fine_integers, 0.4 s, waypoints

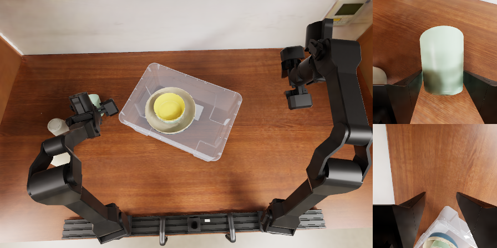R 424 -313 215, 29 -5 -96, -96 -8 -28, 50. L 431 396 35, 61 31 -73, 46 -89 0, 58. Camera 66 28 794, 36 -1 -93, -3 -100 0
42412,-31286,21465,-21679,20151,-3683,4955,43077,39622,3458,-26927,-6489,-10675,5803

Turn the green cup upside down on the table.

42403,-31294,21452,-21681,20146,-3702,4935,43066,39528,5223,-26907,-6575,-10515,4457
